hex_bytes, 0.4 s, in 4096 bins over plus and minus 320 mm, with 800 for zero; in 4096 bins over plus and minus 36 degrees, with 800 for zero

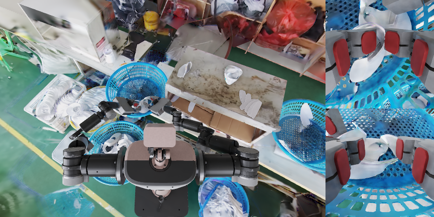R -120 1326 781, -52 62 59, 73 -5 69, 63. L -202 1348 744, 44 79 42, 56 12 -82, 9. Camera 1028, 0 88 47, 100 0 0

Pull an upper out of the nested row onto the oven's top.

81380B7FC7FA8087F169A7E67B97BF800800800EAC
